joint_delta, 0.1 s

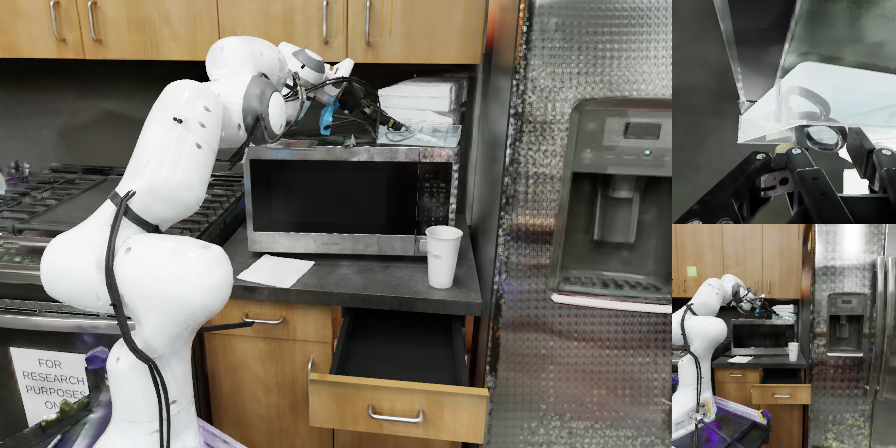R joints 23 45 -5 -53 -57 111 87, 849 105 354, 54 -67 -51, 78 63 0, 36. Camera -383 -598 608, 76 55 -35, 59 -81 0

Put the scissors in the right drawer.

R502495499494496499501499
